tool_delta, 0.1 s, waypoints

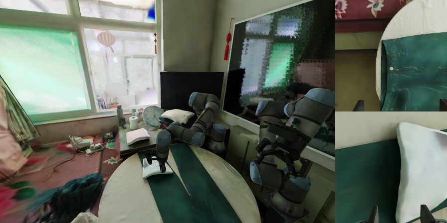R -44 653 696, -7 94 33, -23 -34 91, 52. L 367 373 369, -45 88 -16, -33 0 94, 88. Camera 792, 0 35 94, 100 0 0

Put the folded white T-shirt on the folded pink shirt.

R518521580516500500499
